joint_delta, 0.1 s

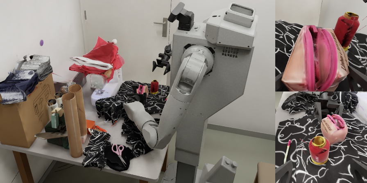R joints 18 -84 22 90 -52 33 63, 368 -427 138, 8 90 -42, 100 -8 1, 89. L joints 15 16 -52 -84 19 10 40, 426 -211 53, 3 -96 -27, -98 -8 19, 80. Camera -239 1476 1323, 31 -76 -56, -93 -38 0

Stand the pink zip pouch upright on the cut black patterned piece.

R500500500500500500500501 L497500498489500504500510
